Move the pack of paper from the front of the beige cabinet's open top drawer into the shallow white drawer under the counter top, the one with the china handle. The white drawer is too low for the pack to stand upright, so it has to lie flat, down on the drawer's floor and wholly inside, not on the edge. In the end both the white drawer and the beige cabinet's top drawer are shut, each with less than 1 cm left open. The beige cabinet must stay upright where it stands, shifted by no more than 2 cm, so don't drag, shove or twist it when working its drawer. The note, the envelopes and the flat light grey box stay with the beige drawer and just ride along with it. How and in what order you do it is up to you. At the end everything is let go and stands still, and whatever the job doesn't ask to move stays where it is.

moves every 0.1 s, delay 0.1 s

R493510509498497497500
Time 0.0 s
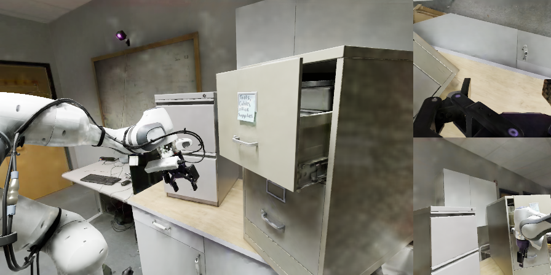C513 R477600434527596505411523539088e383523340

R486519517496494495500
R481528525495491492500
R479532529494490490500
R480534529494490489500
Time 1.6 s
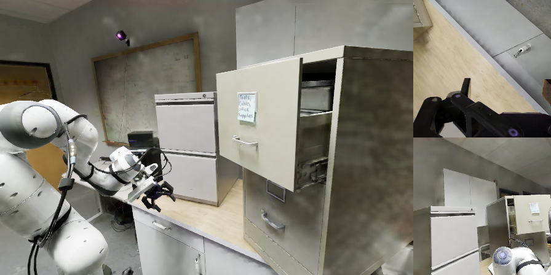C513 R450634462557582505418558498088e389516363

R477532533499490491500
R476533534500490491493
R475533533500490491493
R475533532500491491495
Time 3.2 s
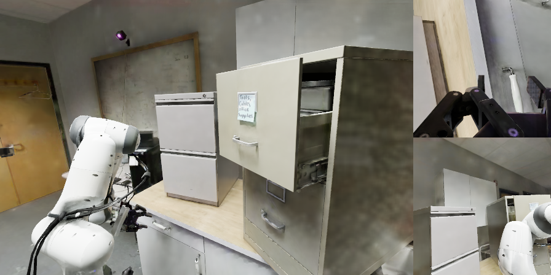C513 R415670489577551538459585468054e413535421

R478527521503493492500
R482523519503494493492
R486518518503495493492
R488515517504495494495
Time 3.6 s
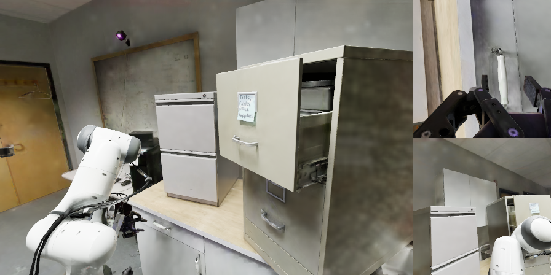C513 R408678494577545545468589466047e409546432

R488513515504496494500
R490511513504497495500
R492509511503497496500
R493507511503497496500
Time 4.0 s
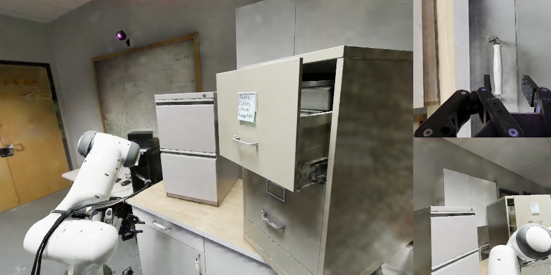C513 R404682496577541549474590466044e406551436

R495506511503497496500
R495505510503498496500
R494505510503498497500
R496504509503498497500
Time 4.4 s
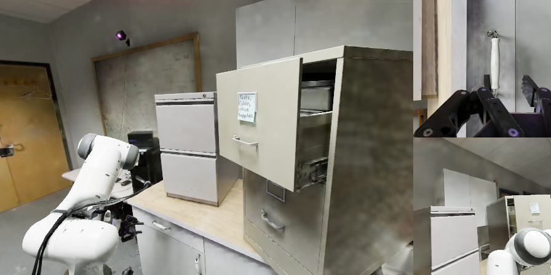C513 R402684497577539551477591466044e404554438

R498502508503499498500
R500501507503499498500
R501499506503499499500
R501499506503499499500
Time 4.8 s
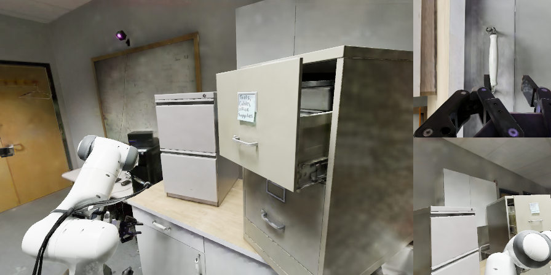C513 R401685498577538552478591466044e403556439

R501499506
R501499504
R500500503
hold
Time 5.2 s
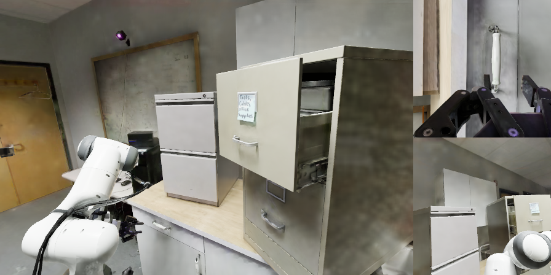C513 R401685499576536553479592468044e403556440

hold
hold
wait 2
R512505508
R523511516
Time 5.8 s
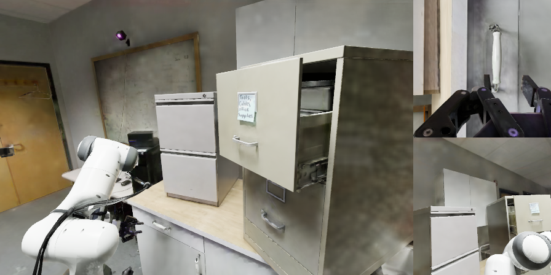C513 R401685500576535554479593469044e403557440

R527514519
R531519522
R532522523498501502500
R524519518497501502500
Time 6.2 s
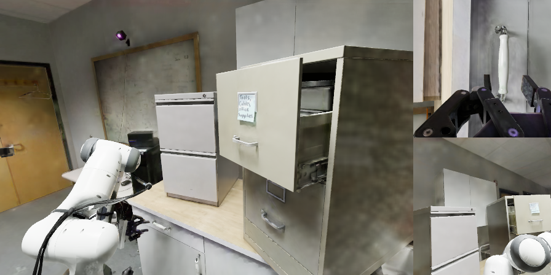C513 R410687505577533555481594470044e405559441

R523519519497501502500
R523519520496500502500
R524519521496499502500
R525518521496499502500
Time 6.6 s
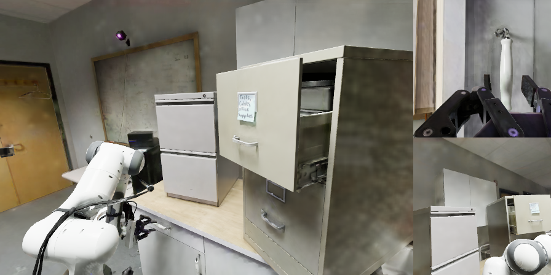C513 R418691511578532554481594471044e408563443

R518515514496500502500
R509511508496500502500
R501507504496499502460
R497505502496499502460
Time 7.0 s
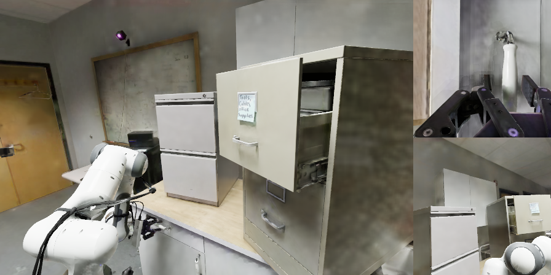C513 R424694515578532554481594471042e410565444

R497504502496499502460
R499503501497499502469
R500501500498500501478
R501501499499500501487
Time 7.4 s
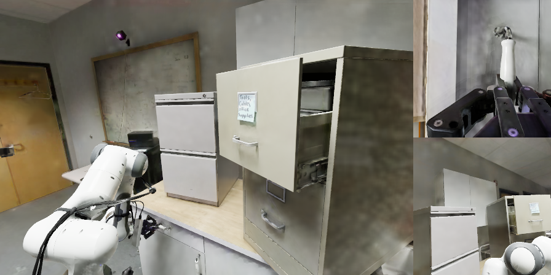C513 R423695516577534554480593469013e410565444

R501501499499500501488
R501502499499500501488
R501501499
R501501499
R501501499
R501501499
R493502487
R486501476
R478501464
R470501452
R466501446
R463501441
